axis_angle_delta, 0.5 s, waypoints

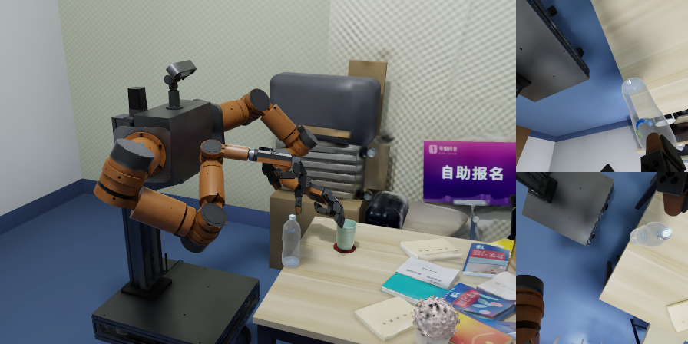R 542 -92 318, 0 0 -100, -96 28 0, 61, tips -95 -71 151, -109 -132 154, -87 -153 152, -37 -91 43, -19 -109 34. L 606 35 162, -24 -81 -53, 89 4 -46, 130, tips -93 55 163, -164 192 134, -141 215 130, -37 90 43, -19 109 35. Base. Head 0 49. Camera 1009 -1562 947, -34 87 -34, 93 37 0

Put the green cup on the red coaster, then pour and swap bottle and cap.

right position: 0.0 0.0 0.0; gripper: 6.0; thumb: 0.0 0.0 0.0; index: 0.1 0.1 0.0; middle: 0.0 0.1 0.0; ring: 0.0 0.0 -0.1; little: 0.0 0.0 0.0
left position: -3.4 -4.0 -0.9; rotation: -0.37 0.11 -0.92 9.4; gripper: 13.0; thumb: 0.0 0.0 0.0; index: 0.1 0.0 0.1; middle: 0.1 -0.1 0.1; ring: 0.0 0.0 0.0; little: 0.0 0.0 0.0
base: 0.0 0.0 0.0
head: 0.0 -0.1
